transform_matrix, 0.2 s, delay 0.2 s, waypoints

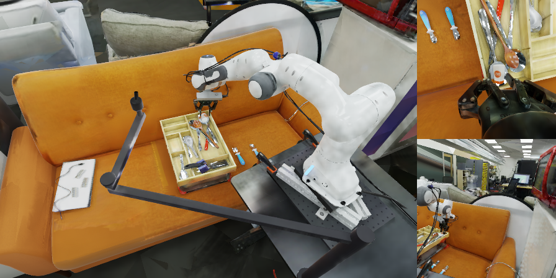R 690 145 158, -17 14 -97, 41 91 6, 46. Camera -259 655 1265, 55 -31 -78, -49 -87 0
matrix: -0.897 0.406 -0.173 0.690 0.385 0.912 0.142 0.145 0.216 0.061 -0.975 0.158; gripper: 0.046

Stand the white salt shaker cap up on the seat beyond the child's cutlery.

matrix: -0.903 0.399 -0.162 0.690 0.379 0.915 0.142 0.148 0.204 0.067 -0.977 0.144
